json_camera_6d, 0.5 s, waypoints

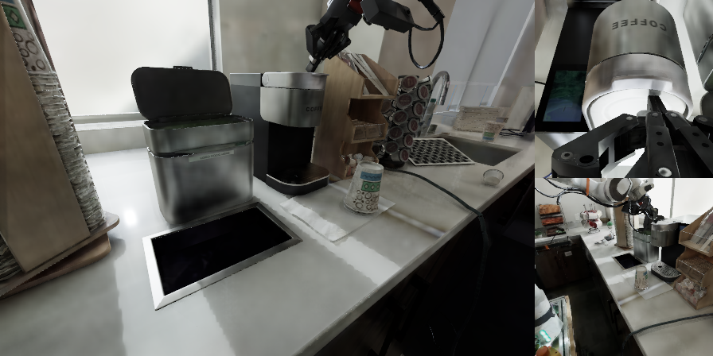R 105 -264 514, -38 50 78, -81 22 -54, 0. Camera 313, 3 -91 -42
{"arm": {"position": [0.105, -0.264, 0.514], "rotation": [0.447, 0.835, -0.322, -0.810, 0.225, -0.541], "gripper": 0.000}}

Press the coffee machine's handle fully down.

{"arm": {"position": [0.118, -0.256, 0.510], "rotation": [0.437, 0.833, -0.340, -0.825, 0.220, -0.521], "gripper": 0.000}}
